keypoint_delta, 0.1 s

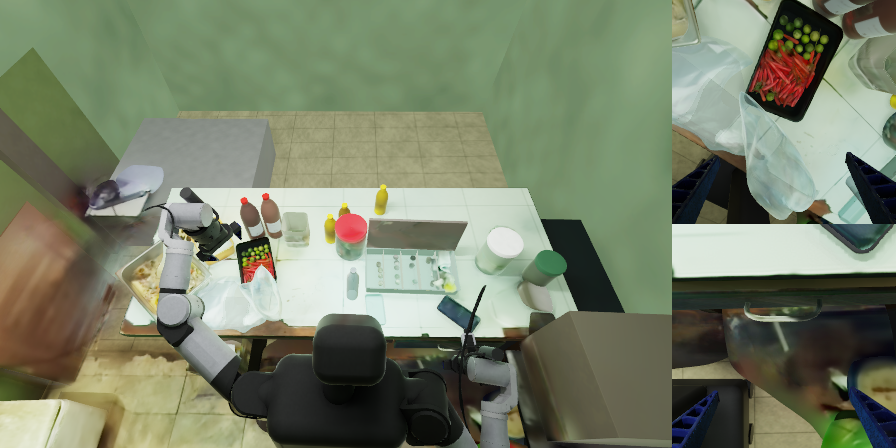R 434 1309 282, 0 93 37, 100 0 0, 103. L -404 1007 601, 7 97 22, 72 -21 67, 102. Camera 1337, -2 82 57, 100 2 0

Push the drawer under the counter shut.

done
